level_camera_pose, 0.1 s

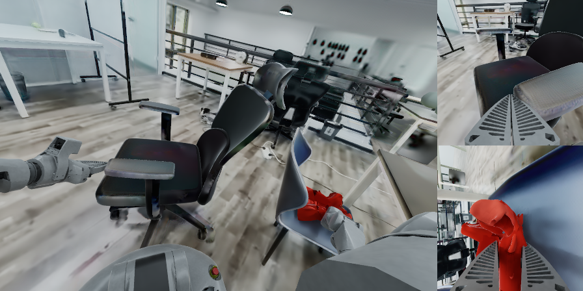R 709 677 577, 48 61 63, -36 80 -48, 47. L -341 499 526, 23 53 82, 96 1 -28, 0. Base. Head -22 35. Camera 1173, 10 53 84, 98 -19 0
R677669394548561563464580452047 L415625381523553582596501472000 B500500500 E500500

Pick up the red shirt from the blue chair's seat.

R677669395548560563464580452004 L418625380523553582596501472000 E500499
